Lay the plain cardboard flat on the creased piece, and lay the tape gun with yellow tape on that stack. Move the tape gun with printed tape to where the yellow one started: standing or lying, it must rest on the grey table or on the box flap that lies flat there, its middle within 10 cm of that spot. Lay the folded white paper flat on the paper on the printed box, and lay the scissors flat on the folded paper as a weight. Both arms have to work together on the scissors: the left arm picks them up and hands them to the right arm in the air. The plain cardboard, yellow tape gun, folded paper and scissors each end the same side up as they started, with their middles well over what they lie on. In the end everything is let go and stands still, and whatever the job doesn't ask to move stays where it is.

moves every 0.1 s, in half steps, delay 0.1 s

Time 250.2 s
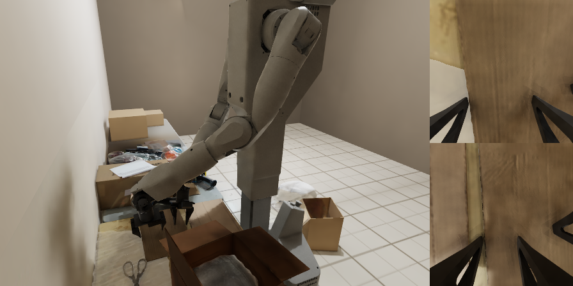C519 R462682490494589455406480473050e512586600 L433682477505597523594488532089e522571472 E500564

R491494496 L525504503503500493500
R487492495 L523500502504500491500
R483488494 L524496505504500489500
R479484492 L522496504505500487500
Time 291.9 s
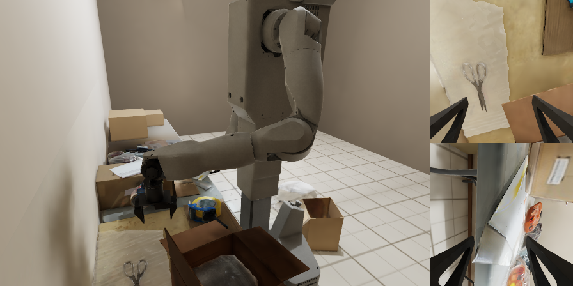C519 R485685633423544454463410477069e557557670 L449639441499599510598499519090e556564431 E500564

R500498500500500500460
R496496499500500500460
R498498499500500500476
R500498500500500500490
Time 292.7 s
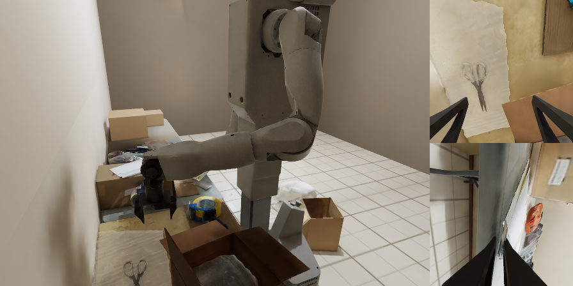C519 R486685633423544454462410477011e557557671 L449639441499599510598499519090e556564431 E500564

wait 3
R496470499
R491438496
R485402499
R483388506
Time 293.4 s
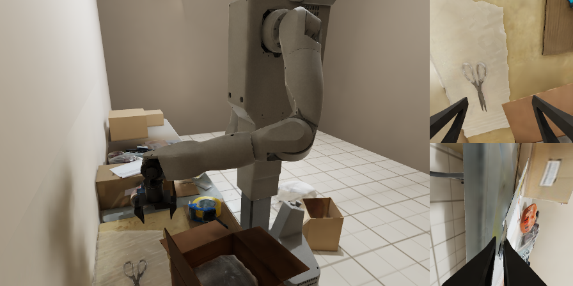C519 R485677630423544454462410478011e558551676 L449639441499599510598499519090e556564431 E500564

R480380497
R481382488
R475388476500500500490
R470392467
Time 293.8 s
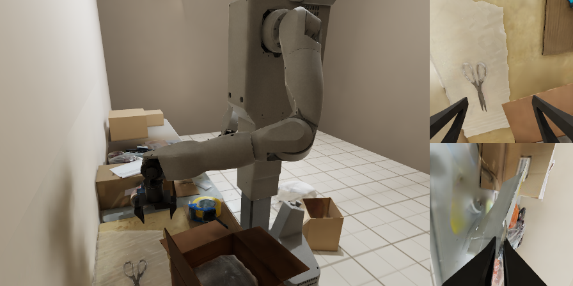C519 R479654629422544455462410478011e554533689 L449639441499599510598499519090e556564431 E500564

R462398458498502499490e421424545
R458400452e400428539
R441400446502500501490e392434532
R424388435501502503490e393438524
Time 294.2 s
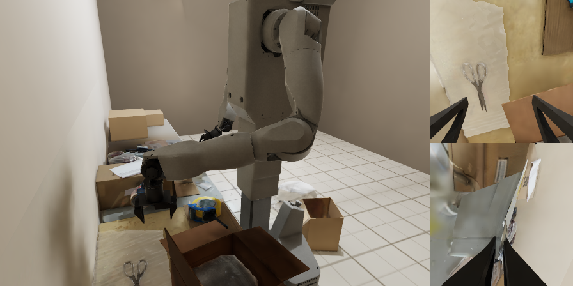C519 R473637623421545457460411479011e543521697 L449639441499599510598499519090e556564431 E500564

R427390427e397444517
R433398430499500502490
R437406435499502502490
R437412440e412462497
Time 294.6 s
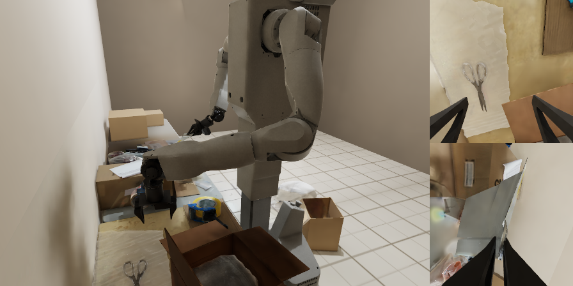C519 R458616610420544460460410480011e525511700 L449639441499599510598499519090e556564431 E500564

R434420437500502500490e413472493
R417418432501502503490e425486489
R401420435499502508490
R410434438498502506490e475524488
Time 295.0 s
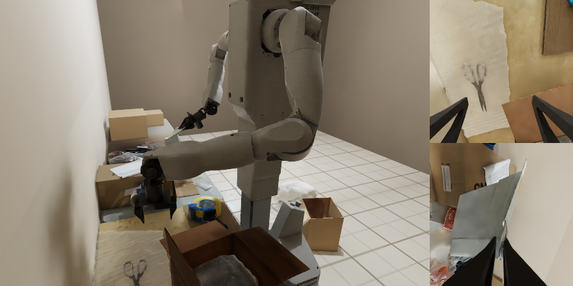C519 R448604600420546462458411480011e514507699 L449639441499599510598499519090e556564431 E500564

R422448447e488536487
R444466462
R439466462498502506490
R436474461
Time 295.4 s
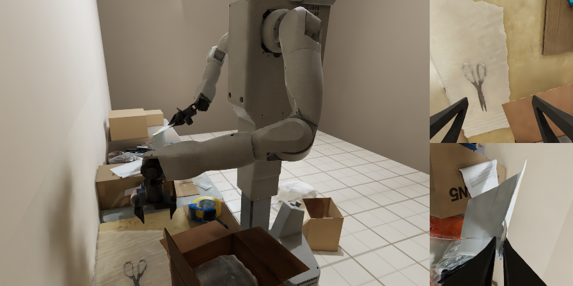C519 R436597592420546463458411480011e511512697 L449639441499599510598499519090e556564431 E500564

R428476458
R440480471498502506490
R436484472498502506490
R432492466
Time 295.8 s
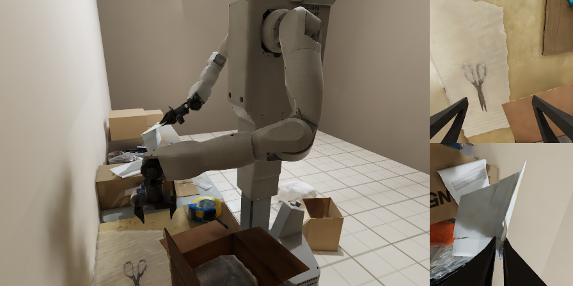C519 R426594585419545463459411481011e511522694 L449639441499599510598499519090e556564431 E500564

R422492462
R437484470
R437486470e491554467
R434494466e487558461
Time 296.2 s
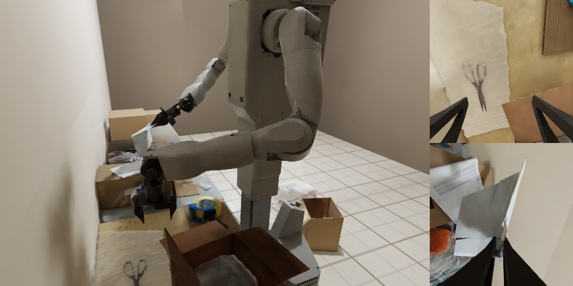C519 R415594579419545463459411481011e509532688 L449639441499599510598499519090e556564431 E500564

R426500464
R445492471
R440488473
R435494469
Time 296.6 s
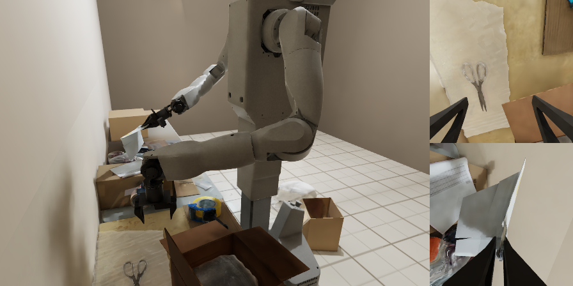C519 R405595573419545463459411482010e506542681 L449639441499599510598499519090e556564431 E500564

R421496466
R441488469
R450502468499502502490
R450520462501504498490
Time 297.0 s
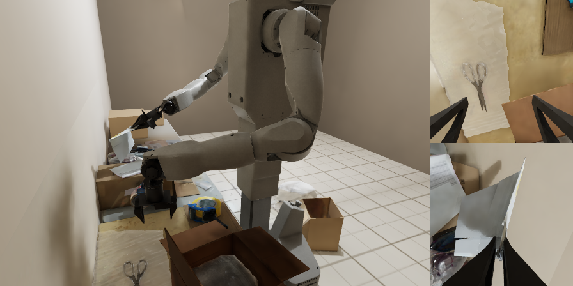C519 R393595568418544463460410482010e501549673 L449639441499599510598499519090e556564431 E500564

R448530461501506496490
R481528465499506497490
R516540480501506496490
R531548490502506494490
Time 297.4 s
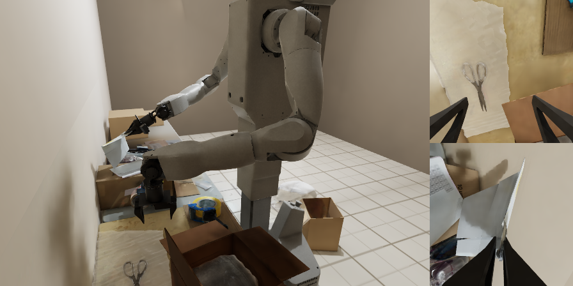C519 R388601561418547466456412483010e498556665 L449639441499599510598499519090e556564431 E500564

R542556497503506493490
R546554498503508493490
R544550497503506493490
R544552495502504494490e537528486
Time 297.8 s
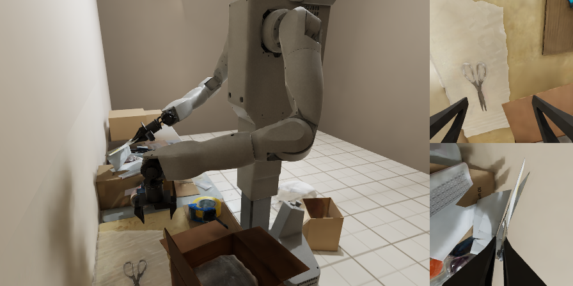C519 R396611561420552471451415483010e502559663 L449639441499599510598499519090e556564431 E500564

R543554499501504496490e542530484
R534548500
R534552500
R532552501
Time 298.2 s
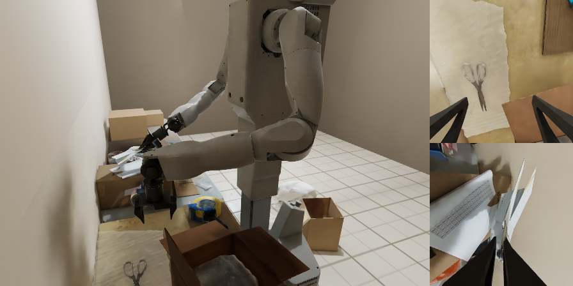C519 R405621560421555473448416483010e508563661 L449639441499599510598499519090e556564431 E500564

R521538501
R521538501e529520485
R520536499e532520484
R524540498
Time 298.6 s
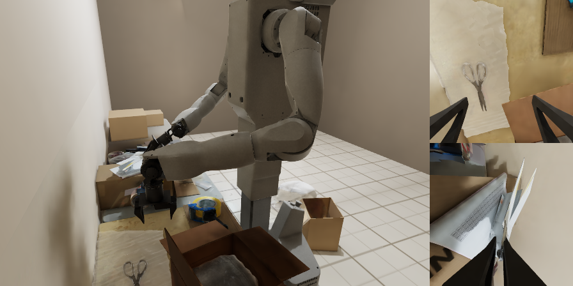C519 R409628560420554473448416483010e512566659 L449639441499599510598499519090e556564431 E500564

R522532498
R513522499
R508518501
R506516502
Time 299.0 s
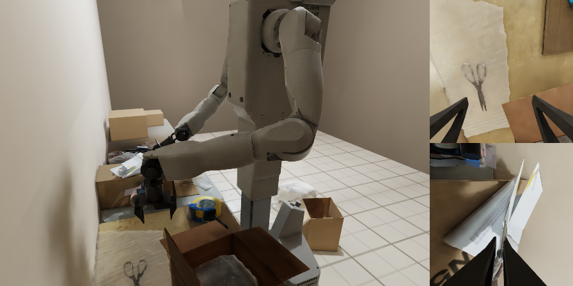C519 R413634560421555473448417483010e516568657 L449639441499599510598499519090e556564431 E500564

R508516501e519512488
R506514500e520512486
R511518498
R511518498
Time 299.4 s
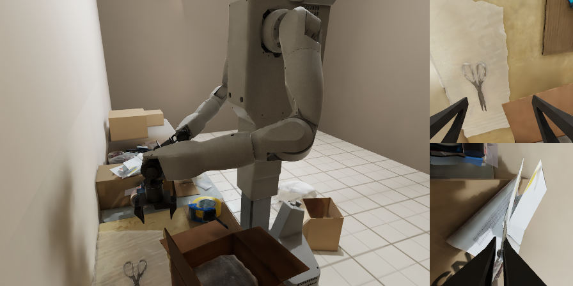C519 R413636560420554473448416483010e519570656 L449639441499599510598499519090e556564431 E500564

R506514500
R502506501
hold
hold
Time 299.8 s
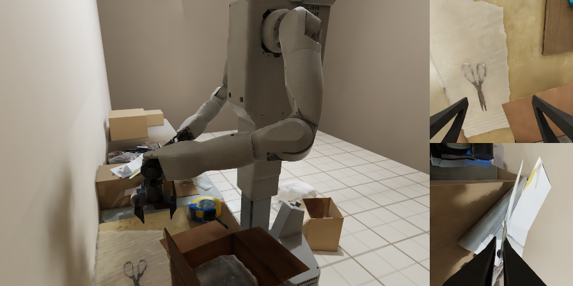C519 R415638560421555473448416483010e520570656 L449639441499599510598499519090e556564431 E500564

hold
R509500504
R522502508
R530502511
R527500508
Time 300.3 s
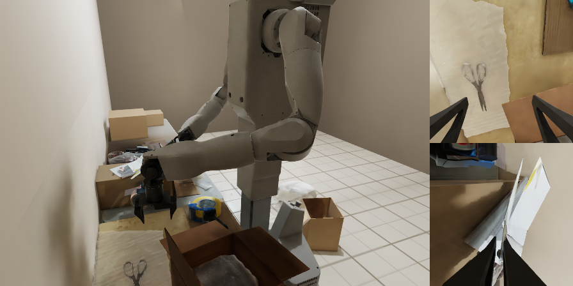C519 R418639561421555473448416483010e522570656 L449639441499599510598499519090e556564431 E500564

R518498509
R510498508
R509496505e517502500
R511496506e522502500
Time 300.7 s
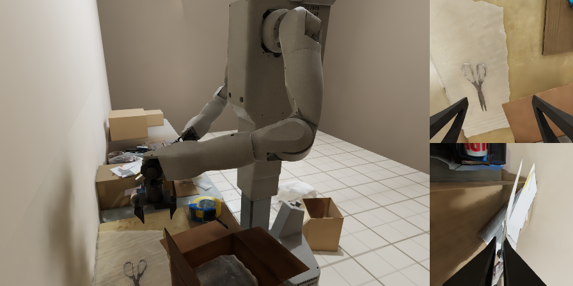C519 R421639562421555473448416483010e524569658 L449639441499599510598499519090e556564431 E500564

R515500506
R522502500
R516500497
R507498498
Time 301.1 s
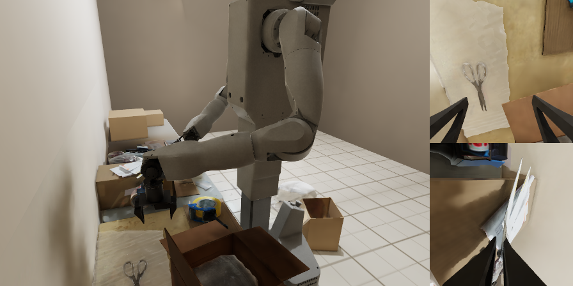C519 R423639563420555474448416483010e527569659 L449639441499599510598499519090e556564431 E500564

hold
R498496499
hold
hold
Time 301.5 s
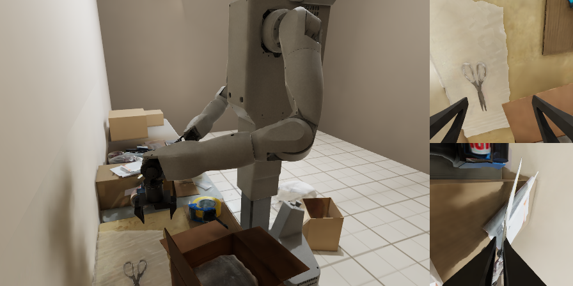C519 R424639563421555473448416483010e527569659 L449639441499599510598499519090e556564431 E500564

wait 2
R489498496
R479500492
R476500491
R476500491
R481500493
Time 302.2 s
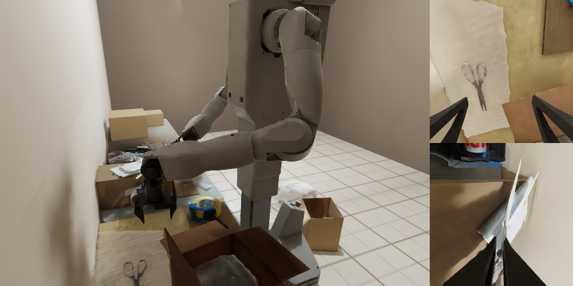C519 R421638562420554473448416483010e526570658 L449639441499599510598499519090e556564431 E500564

R485502494
R486504492e500510483
R484502492e501512481
R490504492
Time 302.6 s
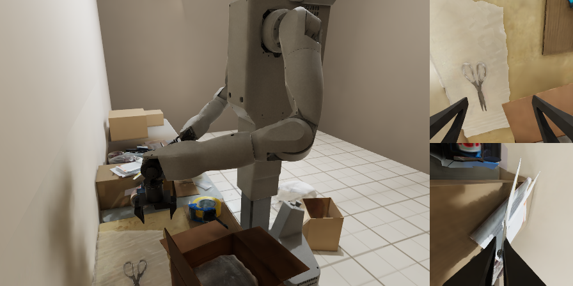C519 R418639561420554473449416482010e525571656 L449639441499599510598499519090e556564431 E500564

R494502498
R496504500
R497504501
hold
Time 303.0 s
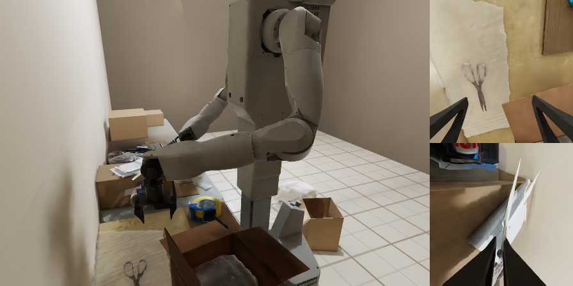C519 R418639560421554473448416483010e525572654 L449639441499599510598499519090e556564431 E500564

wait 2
R498502499500502500531
R500500500500502500531
R500500500500500500524
R499498502500500500505
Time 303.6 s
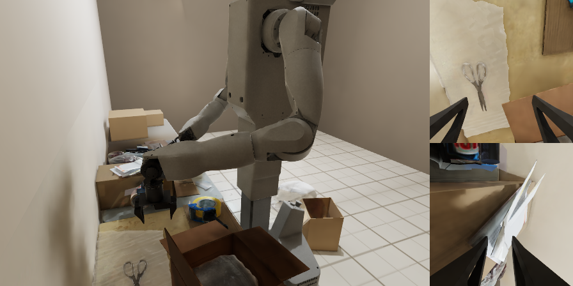C519 R418639560421555473448416483037e525572654 L449639441499599510598499519090e556564431 E500564

hold
hold
hold
hold
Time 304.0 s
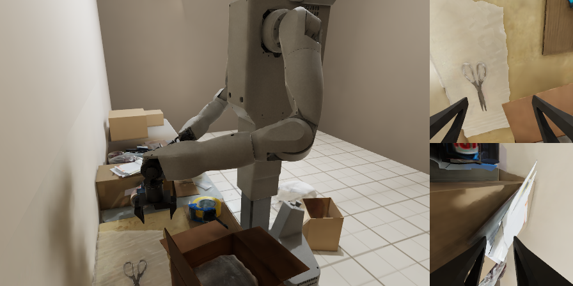C519 R417639560421555473448416483039e525572654 L449639441499599510598499519090e556564431 E500564

hold
R523498507
R546496515
R566492517501500496500
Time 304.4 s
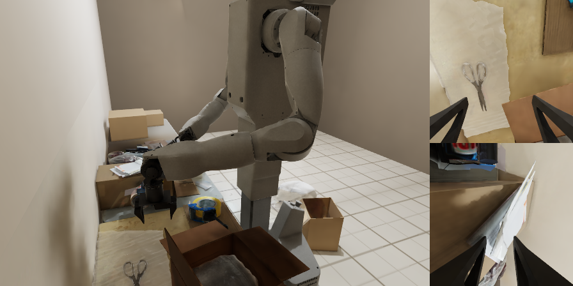C519 R418638560420554473448416484039e526572655 L449639441499599510598499519090e556564431 E500564

R576496520503498493500
R558488494503496480500
R538480474503496469500e489494507
R514464456501496468500e471504491
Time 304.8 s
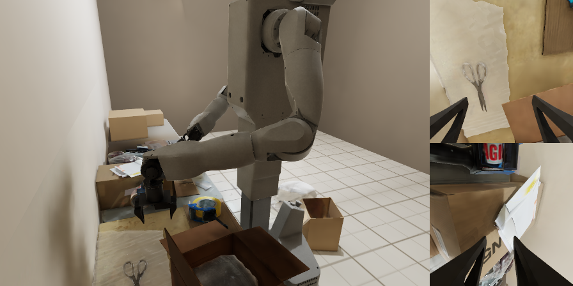C519 R433638562428565475438424480039e529568660 L449639441499599510598499519090e556564431 E500564

R503454452500498472500
R503462448501496468500
R502472445502496467500
R480482441501496468500e442526444
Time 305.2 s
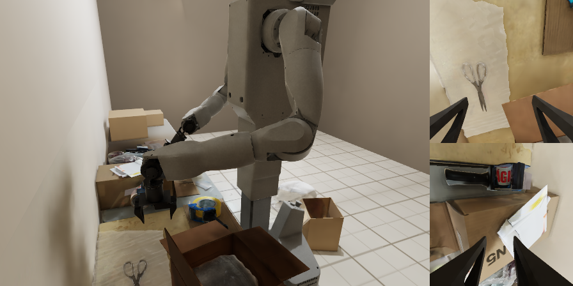C519 R436633553448581475422442477039e522570657 L449639441499599510598499519090e556564431 E500564

R461490434501498468500e441532424
R452504428501498470500
R448510427499498474500
R452512441500498478500
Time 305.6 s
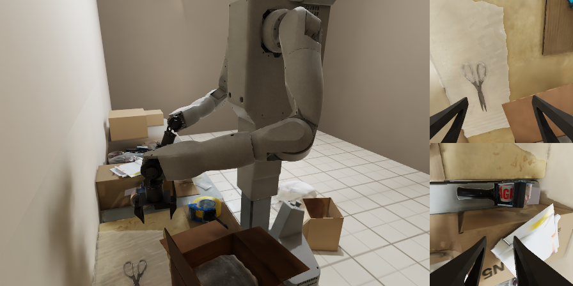C519 R431634543468592476411463475039e510574645 L449639441499599510598499519090e556564431 E500564

R454512446501498481500
R462512449501498481500
R464510454500500483500e462510432
R470504461499498487500e471508442
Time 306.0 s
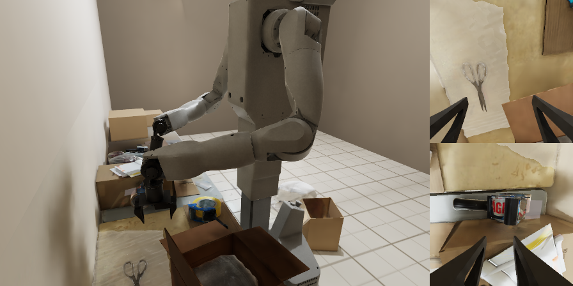C519 R423637534483596477406477473039e499576632 L449639441499599510598499519090e556564431 E500564

R483504470499498491500
R486504480500500494500
R487504482500500494500
R487506482501500492500
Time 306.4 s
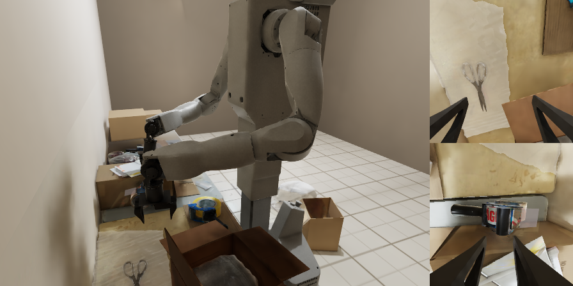C519 R420638529489597477405483473039e495577624 L449639441499599510598499519090e556564431 E500564

R491504479500498494500
R491502479500498496500
R491502484500498496500
R490504486500500494500
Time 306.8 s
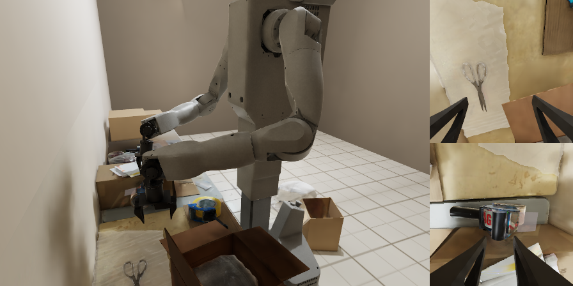C519 R418640526493597478405487472039e492576620 L449639441499599510598499519090e556564431 E500564

R492502486
R495498490
R500498494
R503500497
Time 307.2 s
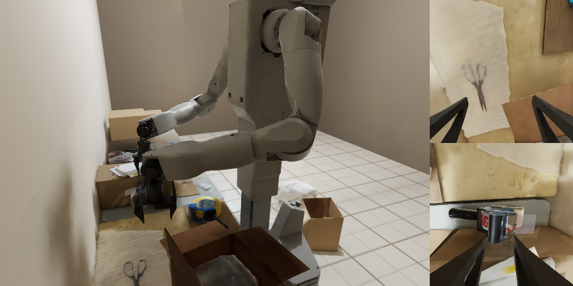C519 R416640525495597478404489473039e490576618 L449639441499599510598499519090e556564431 E500564

R503500497
R503500497
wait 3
R501506498498500499507
R503512497498502499507
R504516500
R504516500
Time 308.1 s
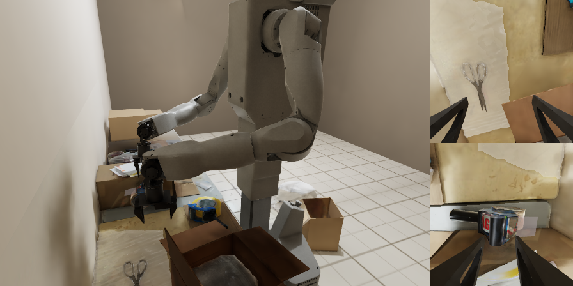C519 R417641524496597477404490472045e491576617 L449639441499599510598499519090e556564431 E500564

R504520501502502501500
R505522504502504501500
R506520502
R506516502
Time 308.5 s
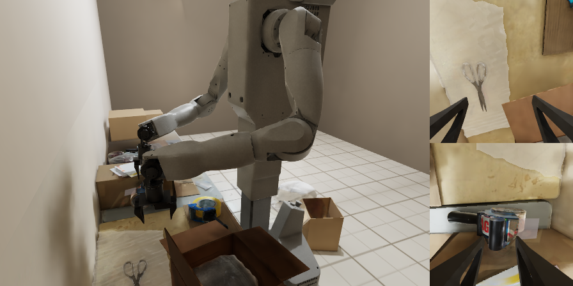C519 R417643524496597477404490474045e491577616 L449639441499599510598499519090e556564431 E500564

R503516503
R501518503500504500500
R501518503
R504520501
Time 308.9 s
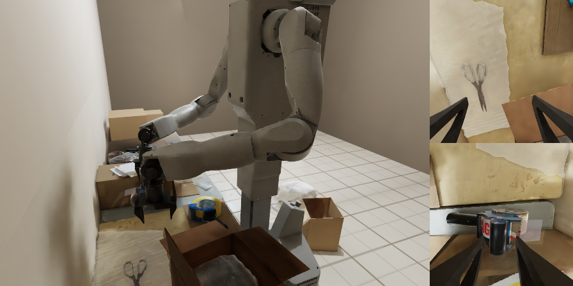C519 R418646523496597477404490475045e492578615 L449639441499599510598499519090e556564431 E500564

R503520503
R501518503
R501518503
R501518503
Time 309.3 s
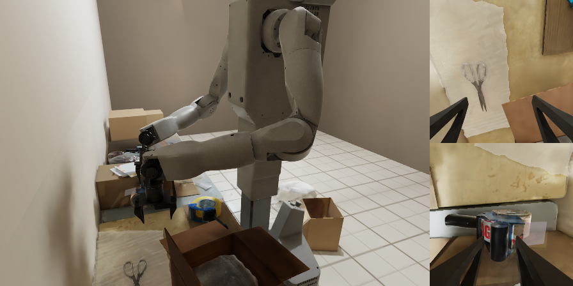C519 R418649523496597477404490475045e493578614 L449639441499599510598499519090e556564431 E500564

R501516503
R501516503
R501518503
R503518503
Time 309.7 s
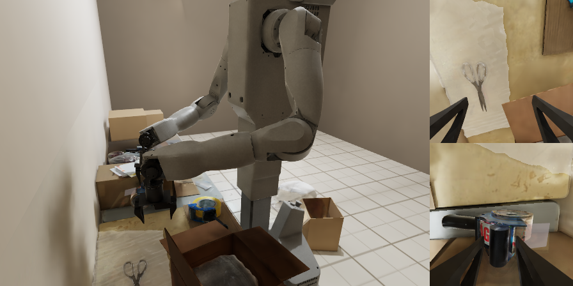C519 R418651524495597477404490475045e493578613 L449639441499599510598499519090e556564431 E500564

R500500500
R500500500
hold
hold
R501500503500500500460
